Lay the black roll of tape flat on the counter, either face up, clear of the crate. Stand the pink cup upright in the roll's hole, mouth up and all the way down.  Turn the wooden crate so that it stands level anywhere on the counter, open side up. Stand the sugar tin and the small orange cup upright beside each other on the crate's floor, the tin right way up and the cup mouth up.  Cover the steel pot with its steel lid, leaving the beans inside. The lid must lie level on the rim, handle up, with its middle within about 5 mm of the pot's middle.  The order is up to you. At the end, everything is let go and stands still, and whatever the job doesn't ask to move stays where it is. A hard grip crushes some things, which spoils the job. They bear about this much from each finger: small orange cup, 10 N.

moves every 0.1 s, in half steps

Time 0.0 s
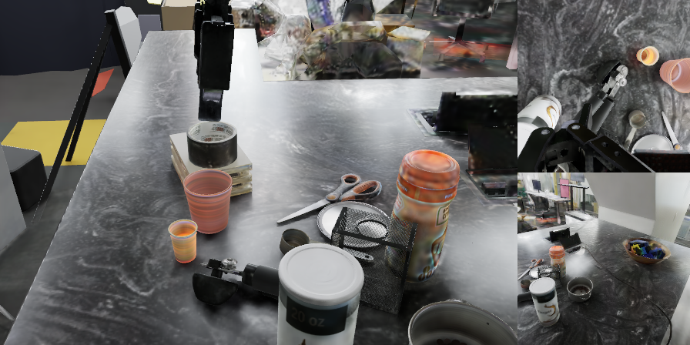C531 R486553372486599509488489599090e395484301

R500512523500490497500
R502524547500482497500
R503536571500472494460
R508546586499466493460
R513548589499464493460
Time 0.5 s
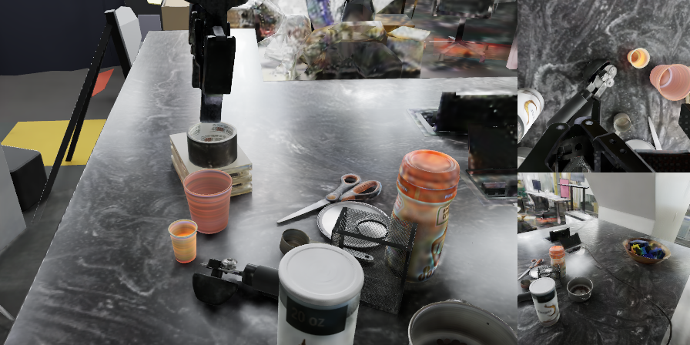C531 R485558381487599507476490596067e398484303

R518544590499462493474
R520540590499462493489
R522536589500464492500
R522536592500464492500
R521536593500462492500
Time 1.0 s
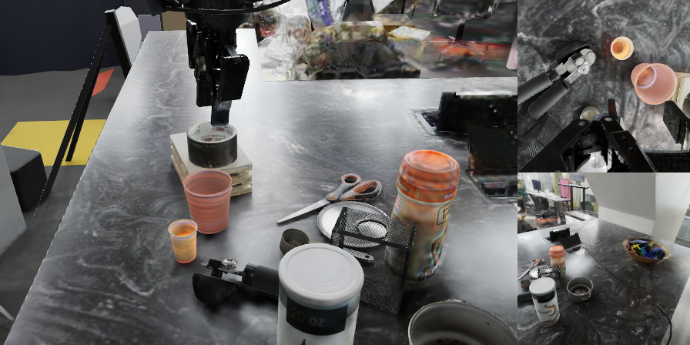C531 R485567396490599504455492589048e408485310

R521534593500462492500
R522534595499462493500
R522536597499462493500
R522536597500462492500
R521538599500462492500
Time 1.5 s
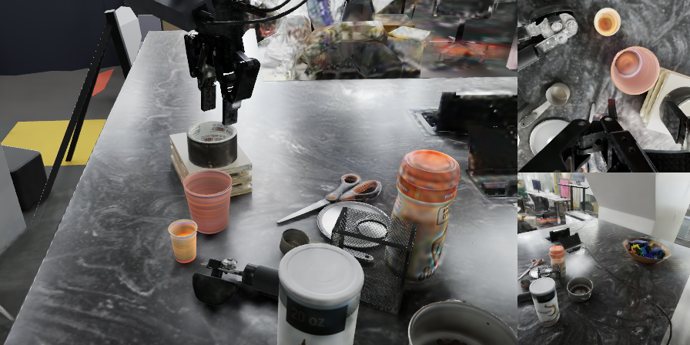C531 R486575412494600501436495576048e417489317

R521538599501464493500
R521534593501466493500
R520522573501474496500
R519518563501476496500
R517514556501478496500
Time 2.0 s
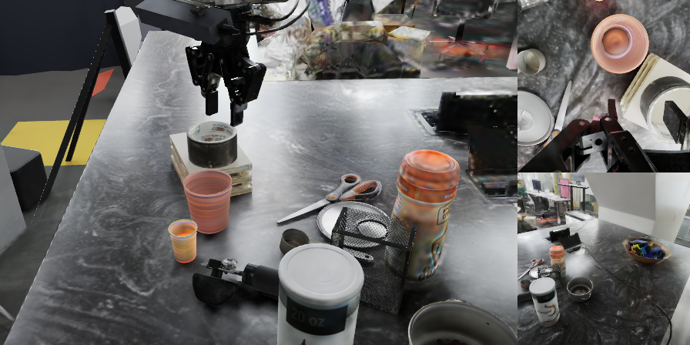C531 R487582424496600500423497564048e426494325

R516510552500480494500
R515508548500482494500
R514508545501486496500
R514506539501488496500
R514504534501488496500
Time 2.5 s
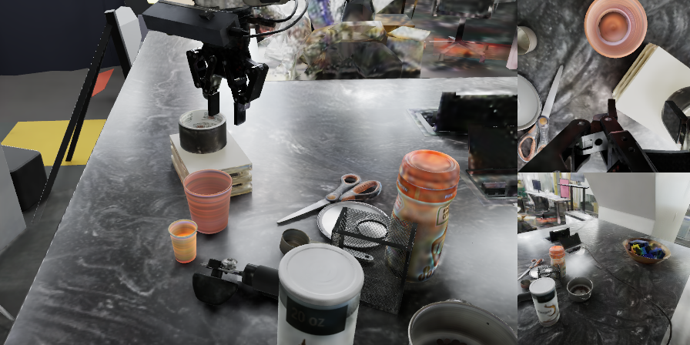C531 R487585430498600499418499558048e429497329

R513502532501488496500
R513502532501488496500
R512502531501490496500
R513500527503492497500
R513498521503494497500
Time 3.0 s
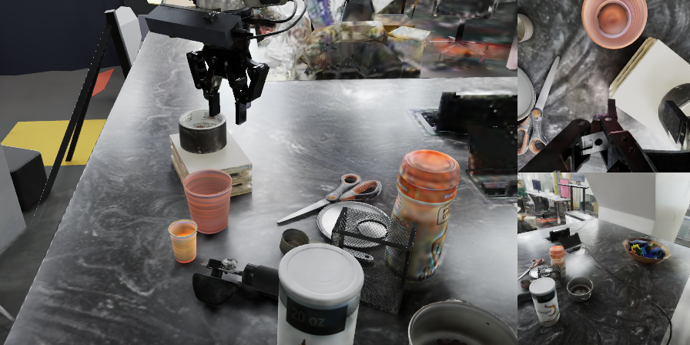C531 R487586433498600499416499555048e430498331

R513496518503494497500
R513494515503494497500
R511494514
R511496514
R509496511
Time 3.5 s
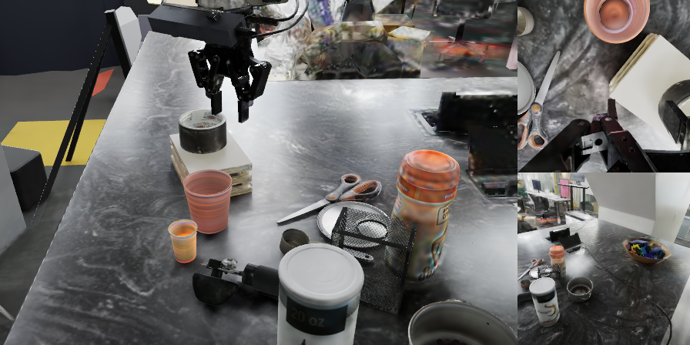C531 R488586434499600500415500553048e431498331

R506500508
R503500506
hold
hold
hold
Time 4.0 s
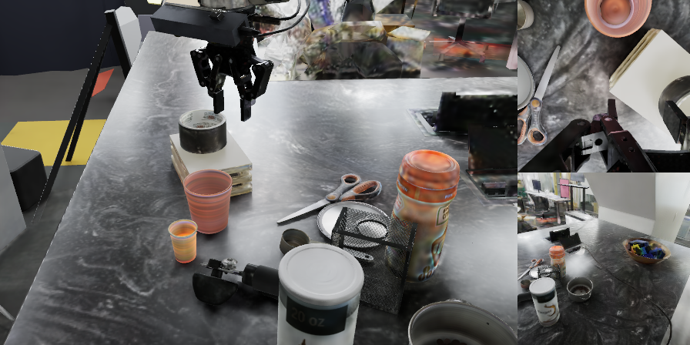C531 R489586435500600500415500552048e432499332

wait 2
R493502507501508501500
R485506516504516507500
R475512531509528511500
R464518546511538517500
R458526551513540518500
R458530551513538518500
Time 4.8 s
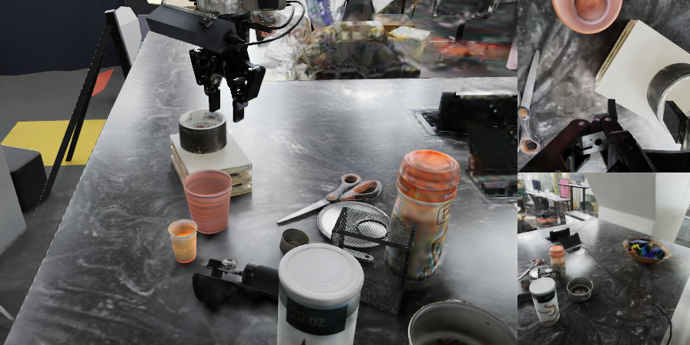C531 R485588441496600505423494563048e432500333

R464534543511532517500
R468538533510528515500
R476528521507522513500
R479528513504516510500
R480526506503514508500
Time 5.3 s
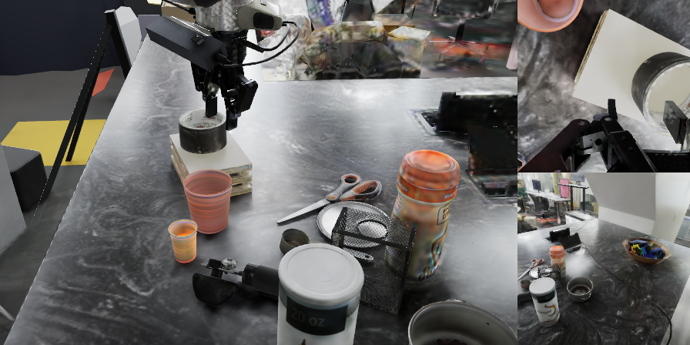C531 R483594446492599509430488570048e434503335

R479526504503512508500
R479522502504512507500
R480520500503510506500
R480520497503510506500
R482520496501510507500
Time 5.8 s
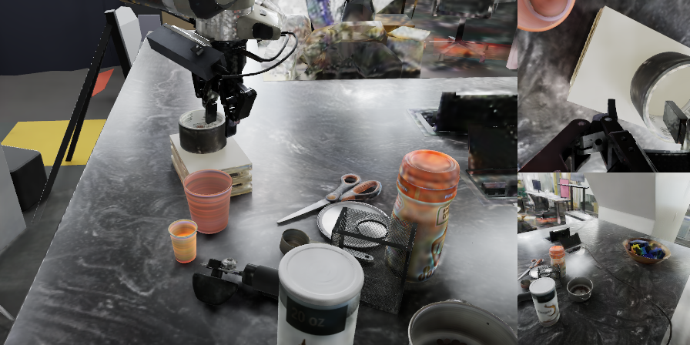C531 R482598447491599510430487570048e435504336

R482522496501510507500
R483522497501510507500
R483516497501510504500
R484510496501510504500
R484506496501510504500
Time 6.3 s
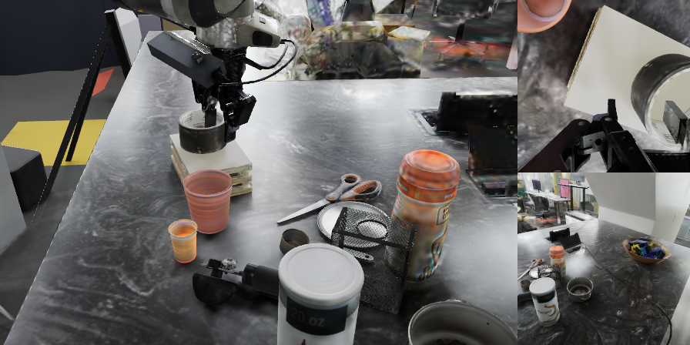C531 R482600447491599510430486570048e436504337

R486504494501510504500
R486504494501510504500
R487502493501508504500
R490500493
R494496492
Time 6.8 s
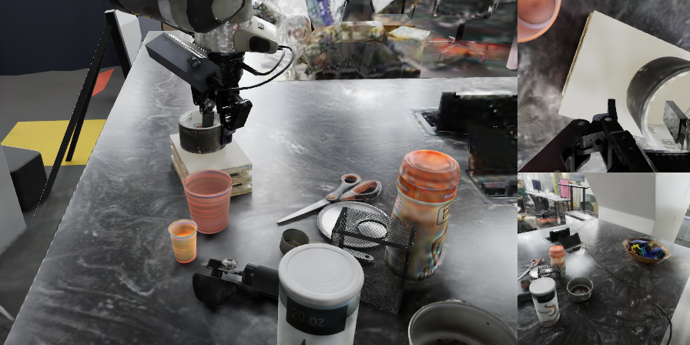C531 R480602447489599512434484573048e436504337

R497492492
R499492493
R499492496
R500496497
hold
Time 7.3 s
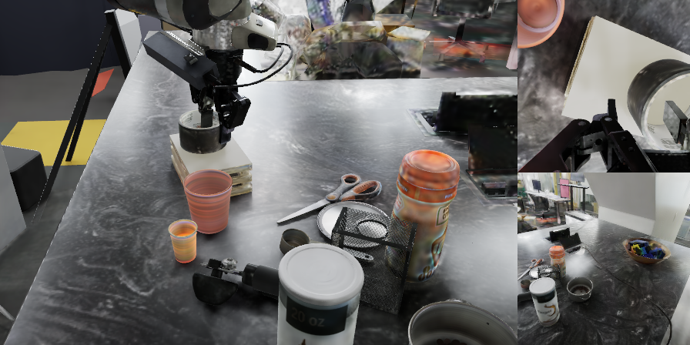C531 R480600446489599512434484573048e435503336

hold
R501504501
R500504503
R500502503
R500502503
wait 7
R500502503500500500460
R500502503500500500460
R500502503500500500460
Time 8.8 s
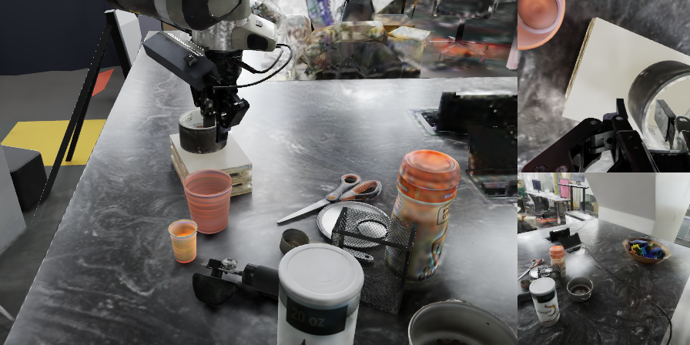C531 R480601446489599511434484573025e435503336

R501502504500500500468
R503500503500500500482
R503500503500500500492
R503500503500500500493
R503500503500500500493
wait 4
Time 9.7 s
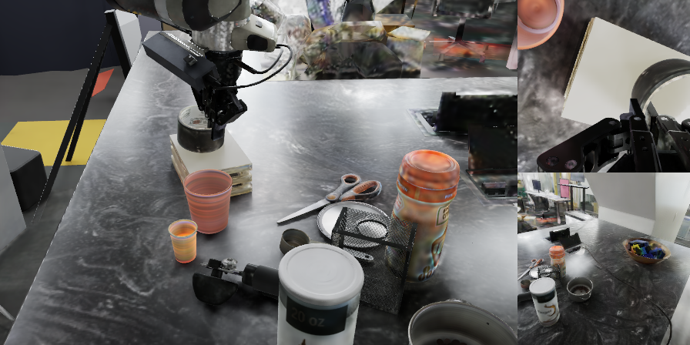C531 R480601446489599512434484573007e435503336

R501494501
R501486501
R497474492
R493464482
R483454455496498499493
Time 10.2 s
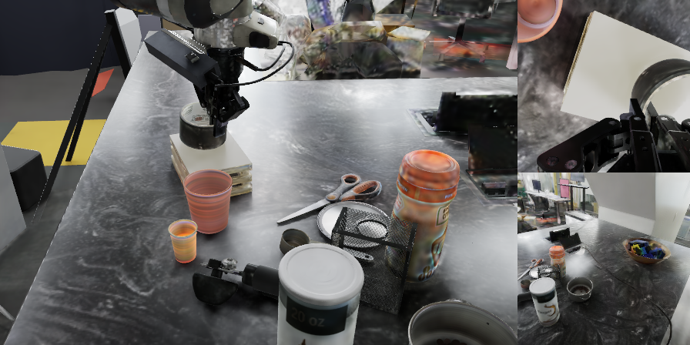C531 R481599447490599512434484573007e434503335

R471444430
R462442404
R455446383494498497493
R454454376493498496493
R451464367493498496493
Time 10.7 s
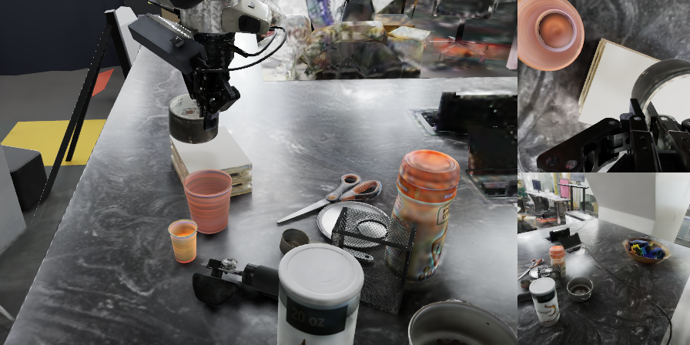C531 R477592437491599511435486574007e427496329

R449472366493496496493
R452476363494496497493
R457482362496496496493
R459486362494498494493
R461490363496498493493
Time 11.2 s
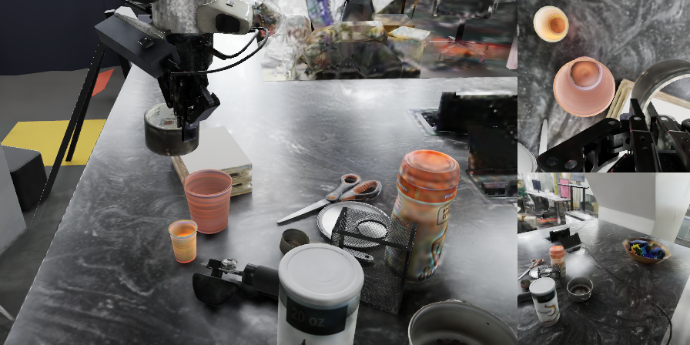C531 R471588420491599508434488574007e415488318

R464496363496498493493
R468500364497498494493
R472502363499498493493
R476506364499498493493
R478508366499500493493
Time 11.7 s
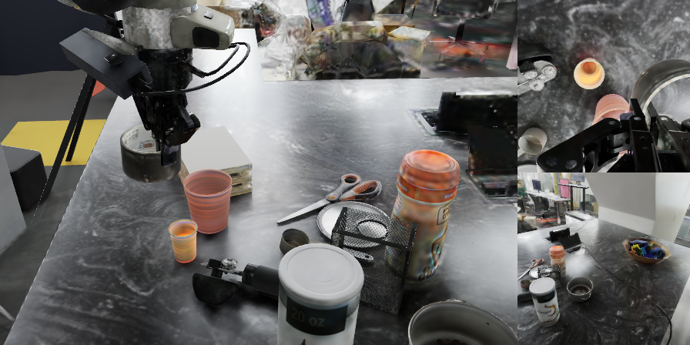C531 R467588401492600505433491574007e401485308

R478510366499500493493
R481514369499500493493
R482518370500498492493
R483520371500498492493
R486524371500498492493
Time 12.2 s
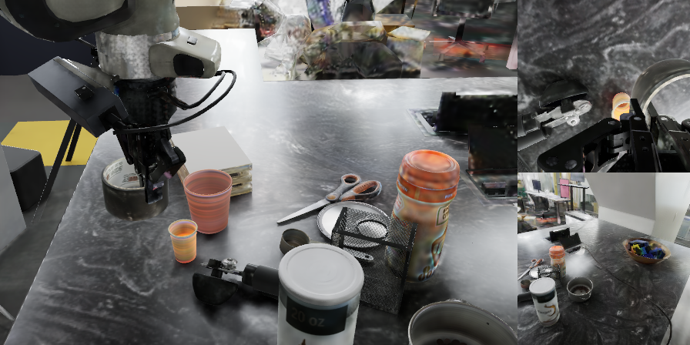C531 R465591382494600502433494574007e390485300

R489526371500500492493
R492528374500500492493
R499534378500500492493
R505542381499498493493
R509542391497498492493
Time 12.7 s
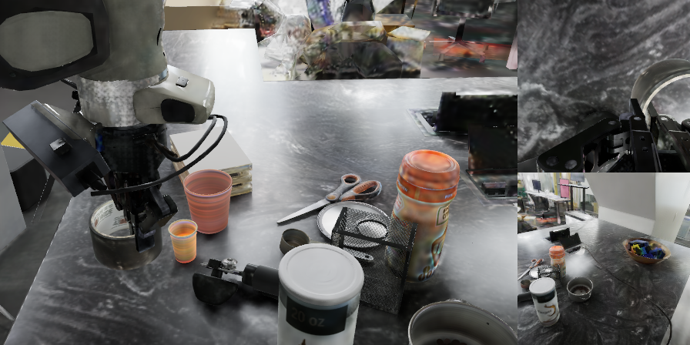C531 R465597365496600502434496575007e382486294

R515552399497498492493
R516556409497498492493
R515552419494496492493
R511550432494496492493
R508546446496496493493
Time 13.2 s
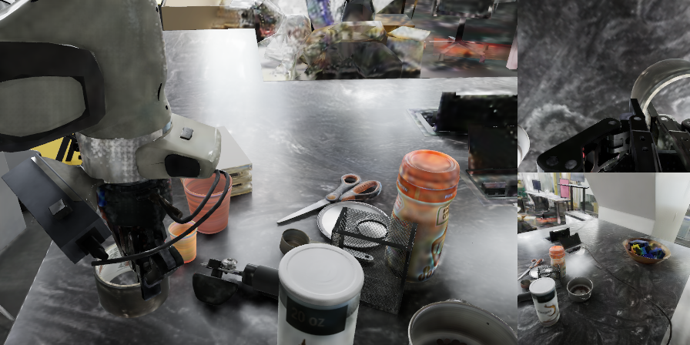C531 R468605355498600502434497575007e382486294

R507544456494496494493
R508542460496496496493
R507534465494496497493
R505532466494494497493
R504530467494494497493
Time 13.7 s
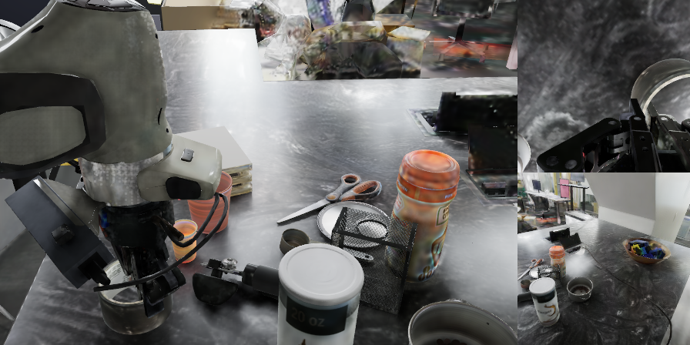C531 R469610354499600502435498576007e383486295

R503530469494494497493
R503532469496496499493
R503532469496496499493
R503526469496496496493
R503520469496496496493
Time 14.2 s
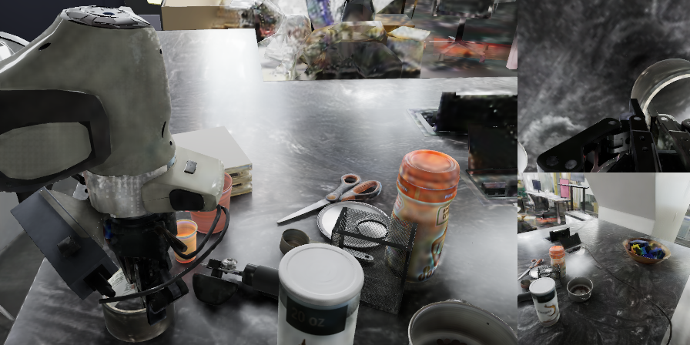C531 R469613354499600502434498575007e386485296

R500516469496496496493
R500512469494496497493
R500512469494496497493
R500512469494496497493
R498510473497496497493
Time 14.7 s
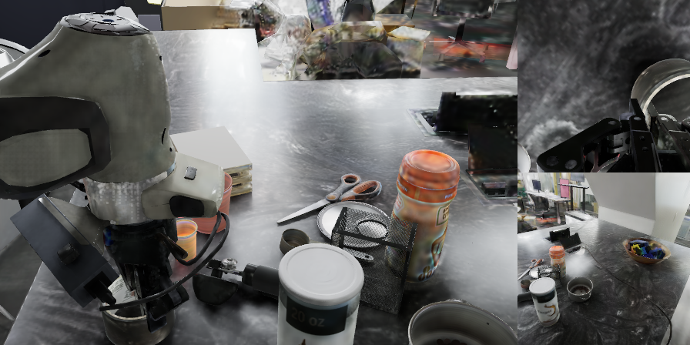C531 R470614351499600500434499575007e386485297

R498506482
R499500490
R497500492
R497500492
R497500492
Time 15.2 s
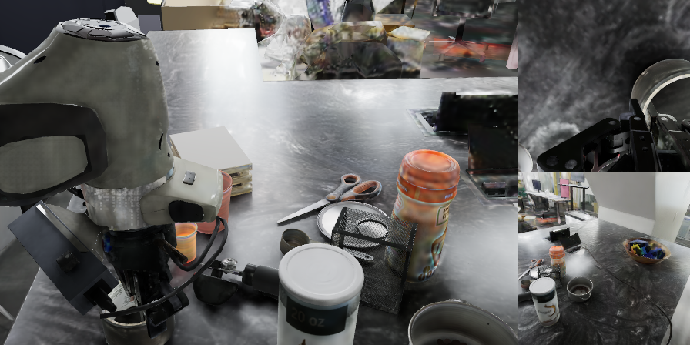C531 R470615350500600500433500574007e386485297

R499500493
R497500494
R497500497
R496500499
hold
hold
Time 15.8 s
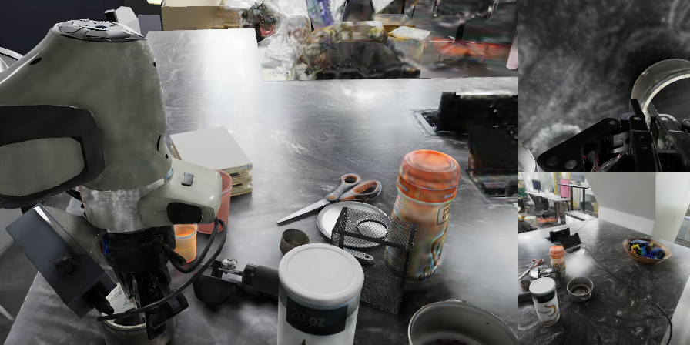C531 R470615350500600500433500574007e385485296

R497500500499500501533
R497500500499500501533
R497500500499500501533
R500496503500500500522
R504492507500500500510
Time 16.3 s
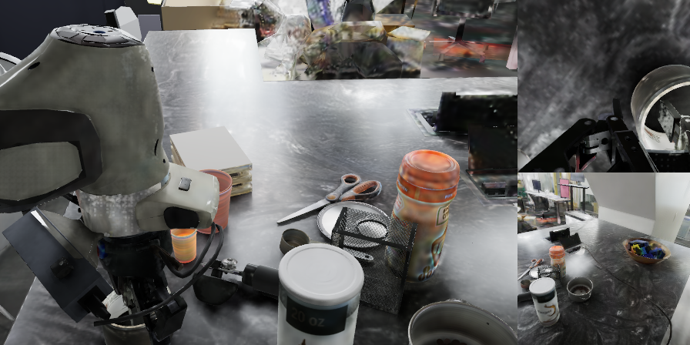C531 R469616349500600499433500574040e385485296

R504492507
R504492507
R506492506
R504494504
R501496504
hold
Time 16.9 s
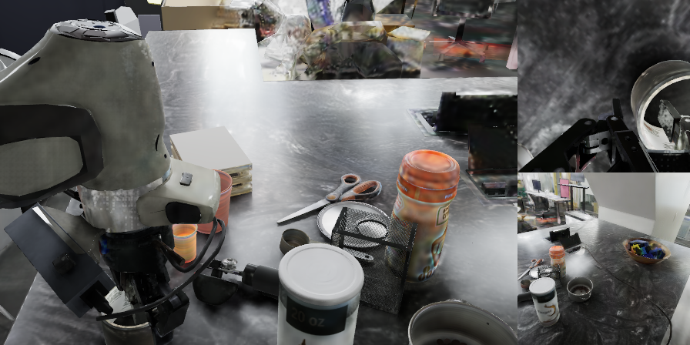C531 R469615350500600500433500574040e385485296

hold
R500488500
R500476500
R503458508
R506446514
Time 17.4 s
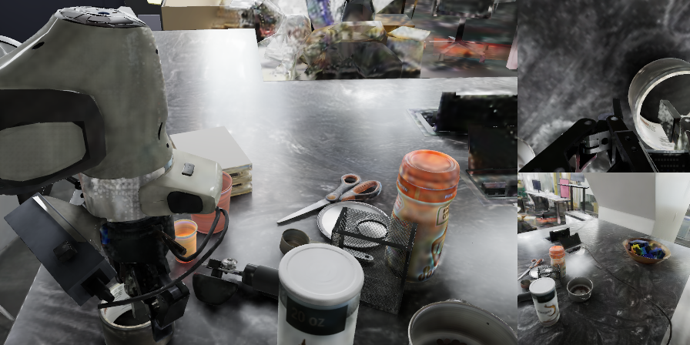C531 R470611350499600499432500574040e384486296

R510440532503500500500
R513442549504502501500
R518454571506502503500
R518464588506502506500
R513480586506504506500
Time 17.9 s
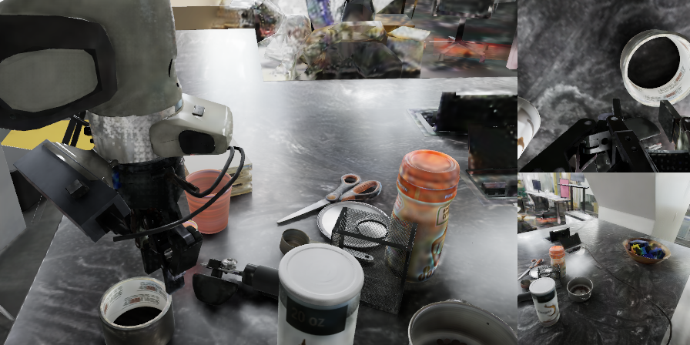C531 R473600358501600500431501573040e382486296

R515494599507504510500
R518504607507504513500
R518508610507504513500
R519508617507506516500
R521508621509506514500
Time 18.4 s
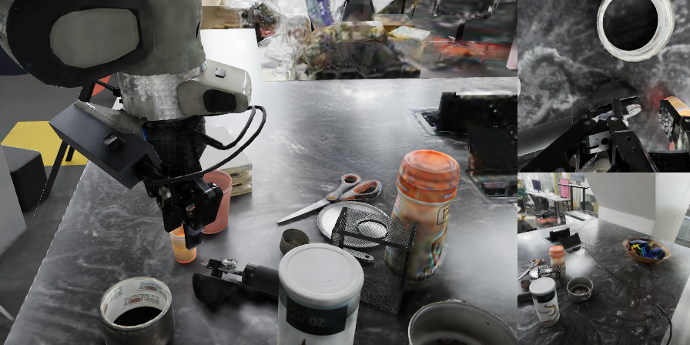C531 R478596372500600502431498572040e391485301

R519508617509506514500
R519508620509506514500
R519508617507506513500
R518508613507504513500
R512512588504504513500
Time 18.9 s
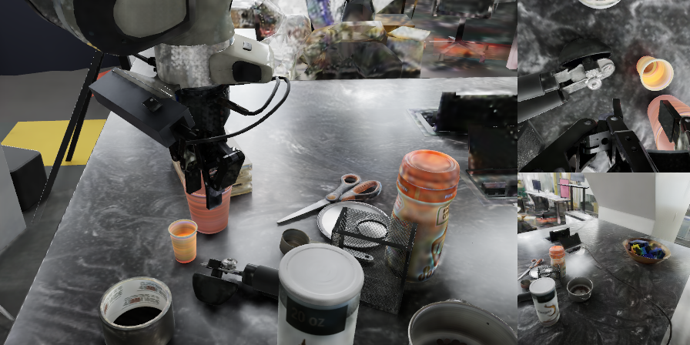C531 R482593389497600506431494572040e403485307

R510514578503504511500
R509516568504504510500
R508514564503504508500
R505514558501504507500
R503516554501504507500
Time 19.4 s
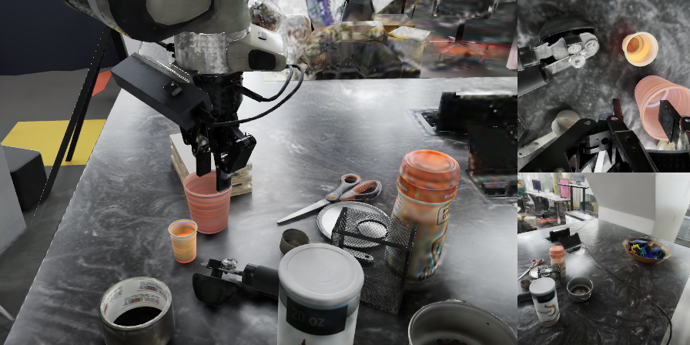C531 R484592397494600508432490572040e409486311

R503518548501504507500
R502518544500504506500
R502518541500504506500
R502518541500504506500
R502520538500504506500
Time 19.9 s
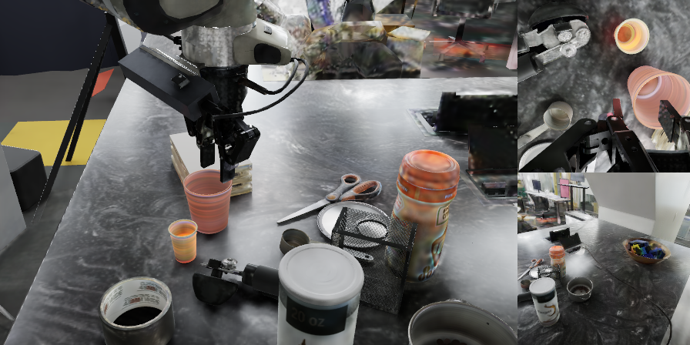C531 R485592401493599509432489572040e412487313

R500520534499504504500
R500522528
R497522525
R497522523
R496522521
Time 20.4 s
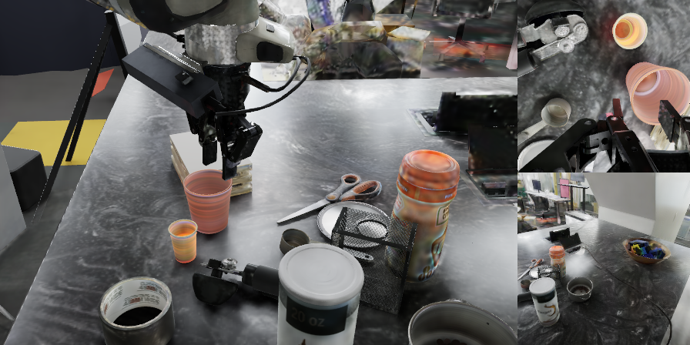C531 R486592403493599509432489572040e414487314

R496522521
R496520518
R500514514
R504508507
R507500501
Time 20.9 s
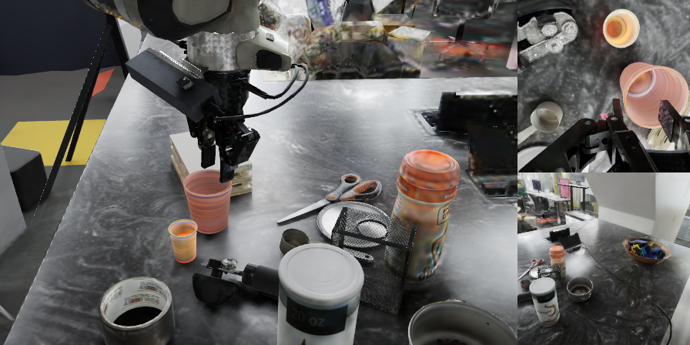C531 R485595405491599508433488573040e417488315

R504496499
R501494496
R497496497
R497498497
R497498497
R499498496
R499498496
R499498496
R499498496
R499498496
R497498494
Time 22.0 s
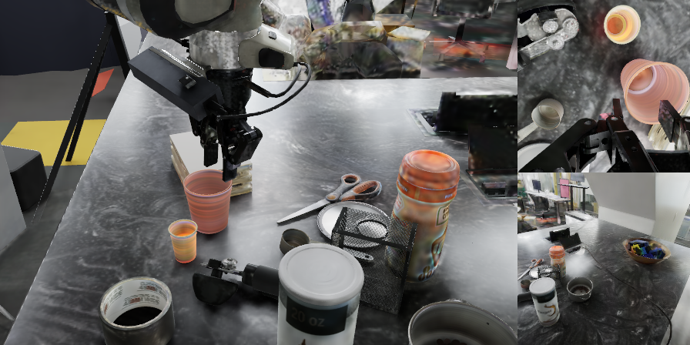C531 R485594406491599508433488574040e417488316

R497500494
R497502494
R497502497
R499502499
hold
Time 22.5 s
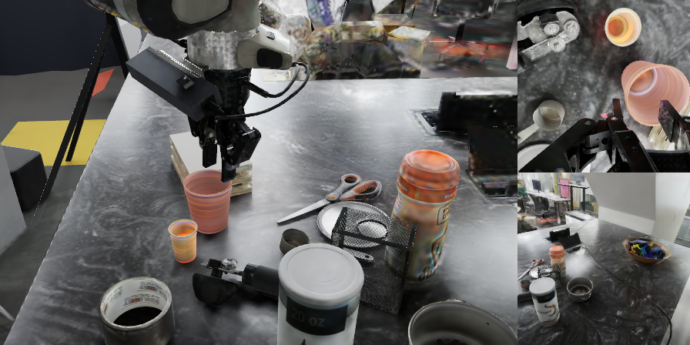C531 R485594405492599508433488574040e416488315

hold
hold
R500514500
R500528500
R500542500
R501548501
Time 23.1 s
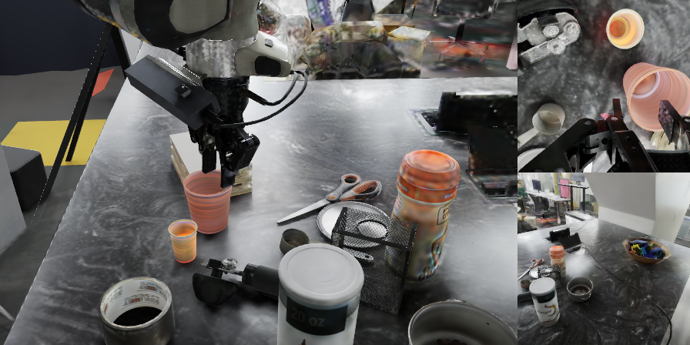C531 R485597404492599508434489574040e416488315

R501548504
R504542507
R506538511
R506534511
R506532511
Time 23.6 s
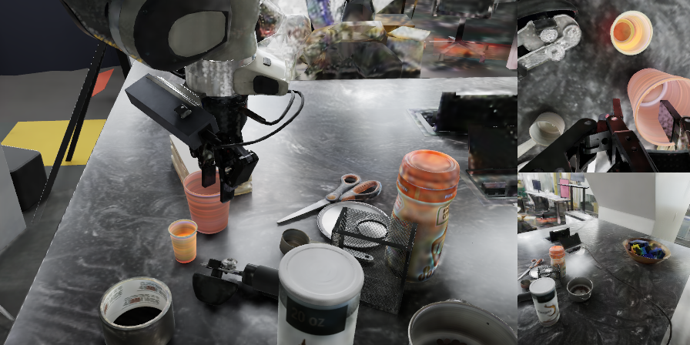C531 R485602404493599508434489574040e417488316

R506532511
R506532511
R504532513
R504526513
R504520513
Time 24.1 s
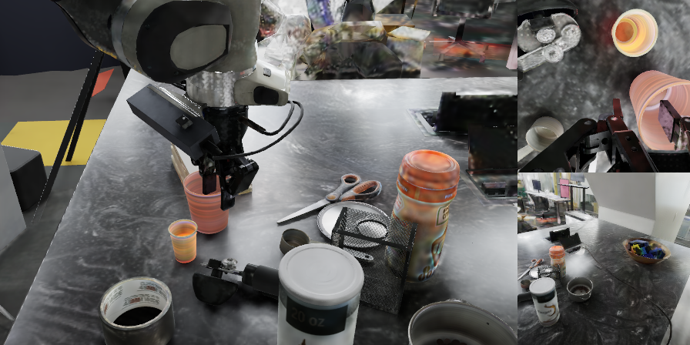C531 R485606404493599508433489574040e419489317

R506516511
R506512511
R506512511
R504508510
R504502510
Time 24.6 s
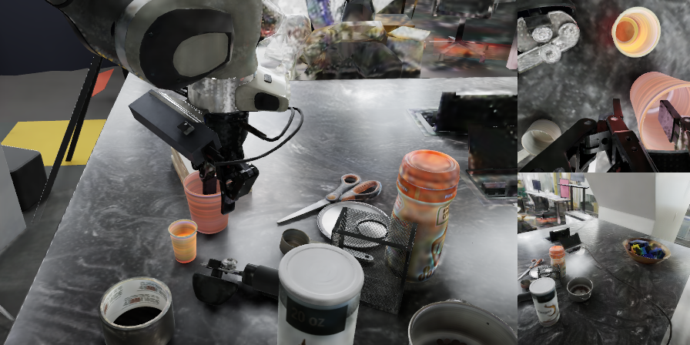C531 R485608404492599508433489573040e420489318

R506498508
R504496504
R501496501
hold
R497498497
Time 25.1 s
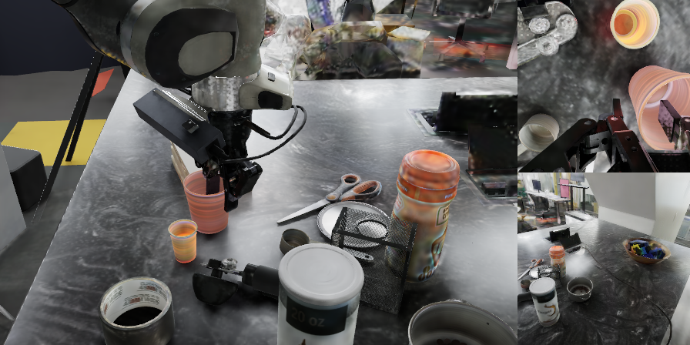C531 R486607406492599509433488573040e421490318

R496498496
R496498496
R496498496
R497498497
R497498497
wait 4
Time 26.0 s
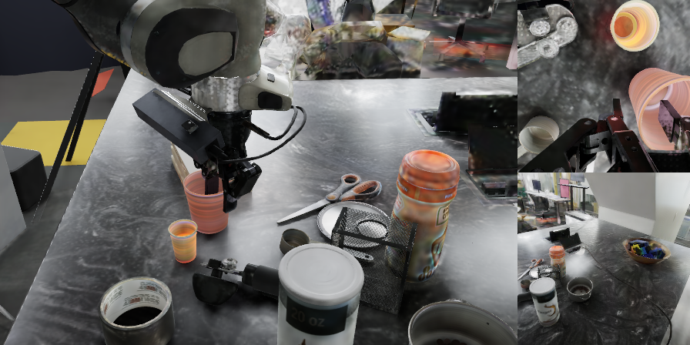C531 R485608405491599508433488573040e421490318

R499498499500500500460
R499498499500500500460
R499498499501500499461
R500498500501502499476
R500498500501502499491
